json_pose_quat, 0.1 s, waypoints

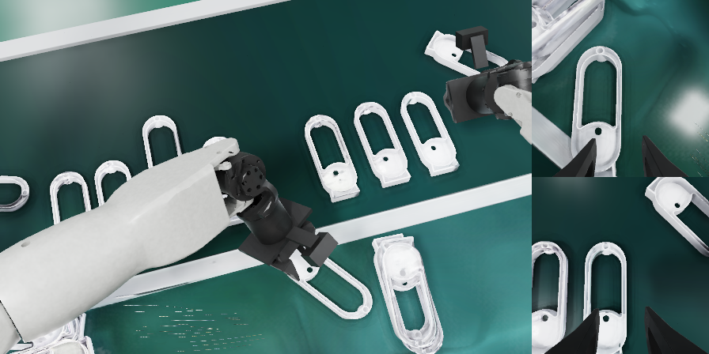R 639 -460 119, 52 0 -85, 1 -100 1, 36. L 429 -125 100, -44 -34 -83, -61 79 -1, 35. Camera 166 -3 1008, 42 -11 -90, -25 -97 0
{"right": {"position": [0.639, -0.460, 0.119], "rotation": [0.001, 0.962, 0.006, 0.272], "gripper": 0.036}, "left": {"position": [0.429, -0.125, 0.100], "rotation": [0.274, 0.308, -0.906, 0.097], "gripper": 0.035}}

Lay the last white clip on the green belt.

{"right": {"position": [0.640, -0.460, 0.120], "rotation": [0.002, 0.962, 0.005, 0.272]}, "left": {"position": [0.413, -0.134, 0.087], "rotation": [0.278, 0.303, -0.907, 0.094], "gripper": 0.036}}
